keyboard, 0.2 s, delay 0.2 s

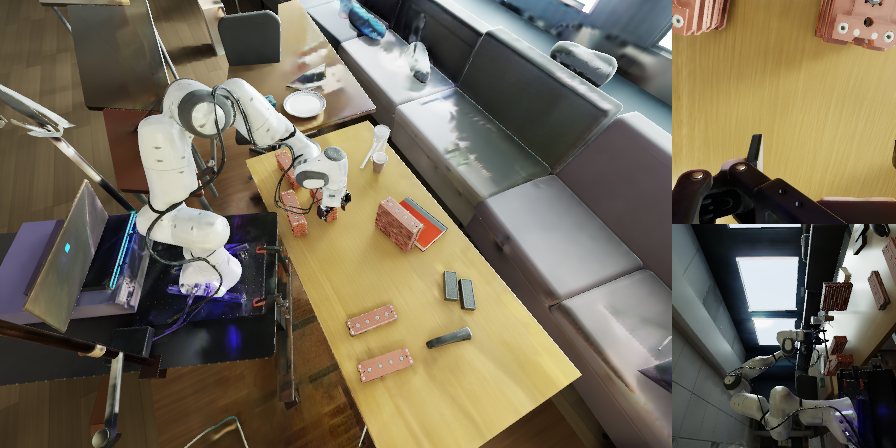R -1 1021 692, -1 100 0, 81 1 59, 89. Camera 1173, 1 84 54, 100 -1 0

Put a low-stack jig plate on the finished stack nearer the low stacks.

> a9 f3 w27 e2 x1
